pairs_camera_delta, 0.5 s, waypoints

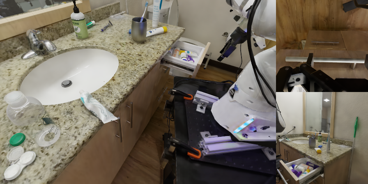R 461 -198 773, -27 57 78, -51 61 -61, 88. Camera 355, 4 -70 -71

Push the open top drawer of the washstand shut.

position x=-10 y=+24 z=+65 rotation rx=-1.2 ry=+0.8 rz=-0.6
